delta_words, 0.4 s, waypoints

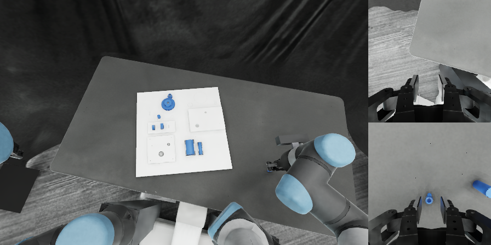R 341 696 100, 0 100 0, 100 0 8, 28. L -468 490 105, 0 100 0, 100 0 9, 29. Camera 758, 0 93 37, 100 0 0

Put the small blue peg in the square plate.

R left 2 down 3 near 4 tipaway 0 open 1 L right 0 tipaway 0 open 1
